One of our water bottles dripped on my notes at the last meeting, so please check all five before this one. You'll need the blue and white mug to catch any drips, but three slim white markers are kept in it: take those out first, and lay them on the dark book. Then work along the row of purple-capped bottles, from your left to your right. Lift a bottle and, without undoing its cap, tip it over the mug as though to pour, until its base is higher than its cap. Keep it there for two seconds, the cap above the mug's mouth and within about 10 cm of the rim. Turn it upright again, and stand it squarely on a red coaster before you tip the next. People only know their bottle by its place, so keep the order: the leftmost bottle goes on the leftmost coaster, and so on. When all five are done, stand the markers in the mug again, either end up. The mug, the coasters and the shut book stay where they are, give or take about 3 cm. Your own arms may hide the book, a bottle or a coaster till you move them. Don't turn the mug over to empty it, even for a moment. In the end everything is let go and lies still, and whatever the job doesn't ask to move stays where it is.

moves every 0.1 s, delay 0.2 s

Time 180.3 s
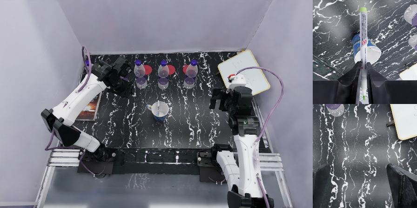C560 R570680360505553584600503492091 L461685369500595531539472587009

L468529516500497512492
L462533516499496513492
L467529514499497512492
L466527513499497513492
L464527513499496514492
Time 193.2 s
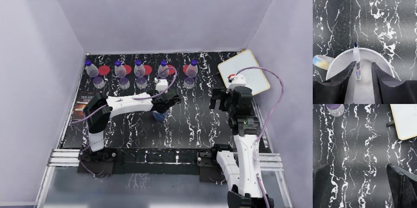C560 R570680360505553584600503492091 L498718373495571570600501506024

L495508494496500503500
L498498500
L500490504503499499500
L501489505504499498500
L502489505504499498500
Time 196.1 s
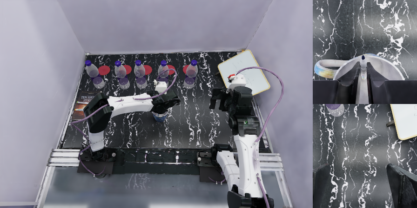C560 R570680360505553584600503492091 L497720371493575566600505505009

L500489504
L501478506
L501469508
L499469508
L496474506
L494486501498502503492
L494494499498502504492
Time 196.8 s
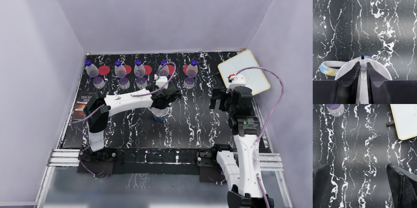C560 R570680360505553584600503492091 L499711374494574567600501507009

L495498498498502503492
L497498499499502502492
L499498499
L499498500
L500498500
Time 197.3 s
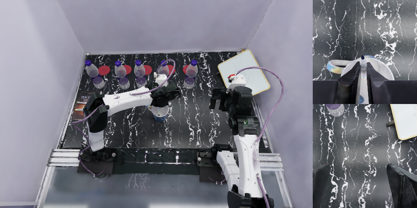C560 R570680360505553584600503492091 L497709374492575566600504507009

L500498500
L500498500
L500498500
L501498500
L501498499
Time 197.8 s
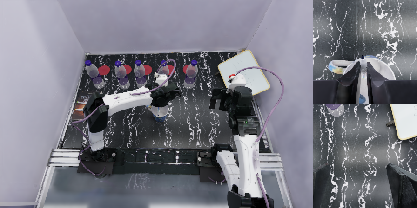C560 R570680360505553584600503492091 L497709374492575566600506505009

L501498499
L501498499
L501488502499501497492
L501479504498503495492
L498459507495508492492
L495445507492513490492
L485449504489519494492
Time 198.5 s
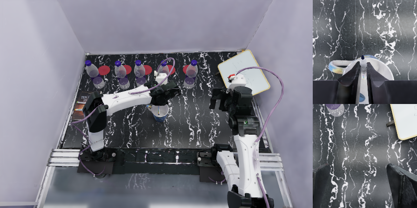C560 R570680360505553584600503492091 L497705375496576565600502504009

L477463500488524499492
L467489495487527507492
L462507495487528512492
L460516497488527513492
L458522497489526514492
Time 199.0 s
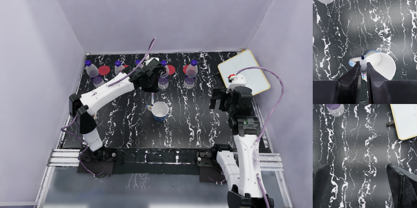C560 R570680360505553584600503492091 L487688379513582556599496484009

L468522496492521512492
L469522497493520511492
L468522499494520511492
L471520500494517509492
L467520504495516509492
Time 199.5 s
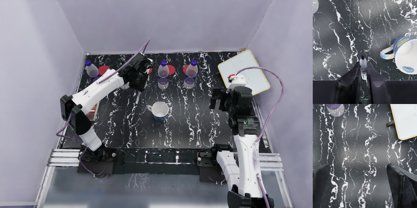C560 R570680360505553584600503492091 L472692380513588545592506462009

L466520504495517510492
L470521502495516509492
L468521504496516509492
L467522504496517509492
L471520504496516507492
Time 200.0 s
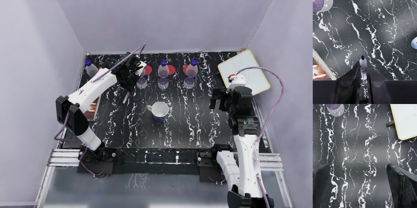C560 R570680360505553584600503492091 L457697383508591540585515449009

L469520507497516507492
L469520509497517508492
L473520507498515507492
L471521508498515507492
L469521509498516507492
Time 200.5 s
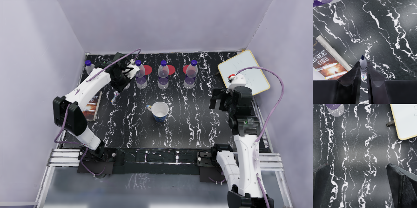C560 R570680360505553584600503492091 L442701385503594535574521437009

L473519509498515506492
L469520510498515507492
L469521510497517507492
L473522508497515507492
L470523508497515507492
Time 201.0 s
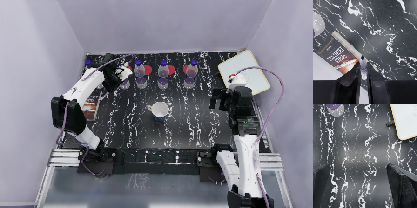C560 R570680360505553584600503492091 L428706388498594533562527427009

L468526509496516508492
L472525508496515507492
L468526508496515508492
L467529509495516508492
L471529507495515508492
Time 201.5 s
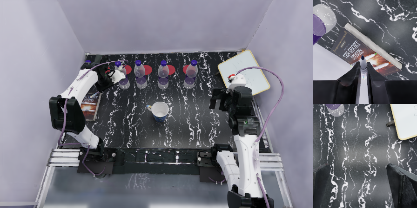C560 R570680360505553584600503492091 L414709391493594532549531419009

L468531508494516508492
L467531507494517509492
L472528506495515508492
L469530505494515509492
L468530506494517509492
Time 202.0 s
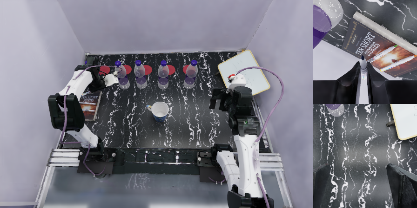C560 R570680360505553584600503492091 L400714393489595530533532411009

L467531505494517510492
L468532503493517509492
L476531502493517509492
L482530502493518508492
L490531500493514506492
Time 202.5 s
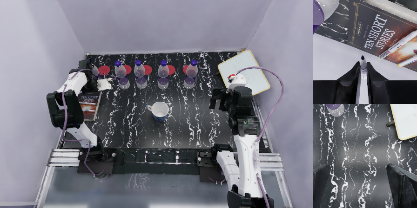C560 R570680360505553584600503492091 L388719395483594529515531406009

L495531499494511504492
L499527499495507502492
L501526498496504501492
L501525497496502500492
L501525495496501500492
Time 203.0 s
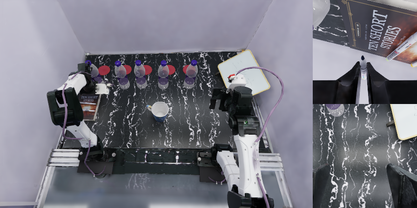C560 R570680360505553584600503492091 L384723397481594528501529404009

L502526494496501499492
L502526494496501499492
L502526494496501499492
L502526494496500499492
L502525494496500499492
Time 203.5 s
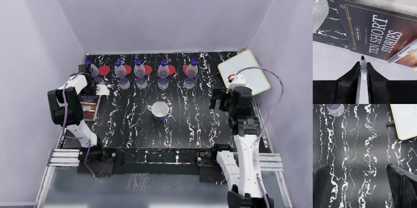C560 R570680360505553584600503492091 L384726397481594528500529404009

L502524494496500499492
L502522493496500499492
L502521493496500499492
L502520492495500499516
L502520492495500499516
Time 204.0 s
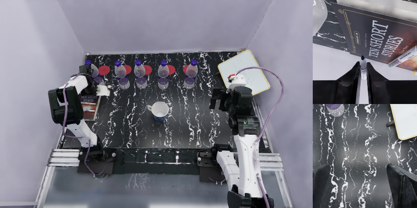C560 R570680360505553584600503492091 L384727398481594529500529404009

L502520492495500499514
L502518493496500499500
L501510496
L501502500
hold
